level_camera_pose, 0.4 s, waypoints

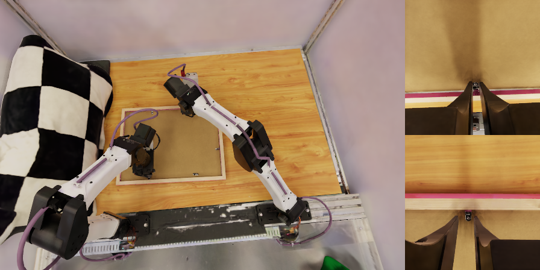R -59 812 389, -2 87 49, 100 -1 5, 18. L -222 820 111, -1 100 -1, 100 1 4, 7. Camera 844, -1 95 32, 100 1 0
R485703347498587549600499505018 L444705278499600499600501504007

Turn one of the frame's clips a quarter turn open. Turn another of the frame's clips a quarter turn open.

R486705348498587549600499505011 L444707277500600498600501504000
